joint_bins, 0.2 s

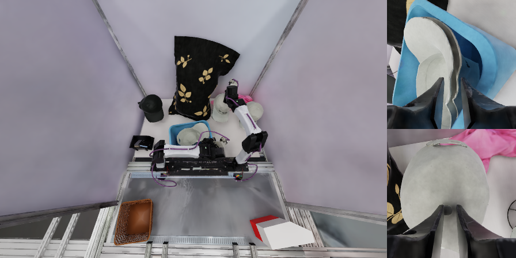R joints 14 98 101 -33 22 14, 483 -234 301, 87 -15 -47, -18 -98 -2, 17. L joints -88 104 91 -55 -57 -8, 156 -55 209, 84 -18 -51, -53 -47 -70, 21. Camera -166 17 955, 49 3 -87, 1 -100 -3

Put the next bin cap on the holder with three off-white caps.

128 128 128 128 128 128 0 128 128 128 128 128 128 60
